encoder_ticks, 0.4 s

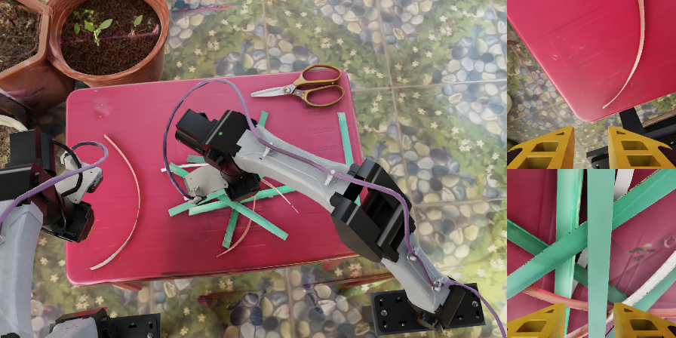R joints 51 132 111 -72 0 -56, 273 30 50, -2 -4 -100, 95 30 -3, 28. L joints 5 75 60 -75 0 29, 201 326 132, 0 0 -100, -42 -91 0, 18. Camera 0 27 1013, 30 -3 -95, -9 -100 0
2633,3549,3316,1230,2051,1408,28,2100,2899,2730,1192,2048,2382,18

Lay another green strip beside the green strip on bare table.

2634,3556,3269,1303,2051,1425,29,2100,2899,2730,1192,2048,2382,18
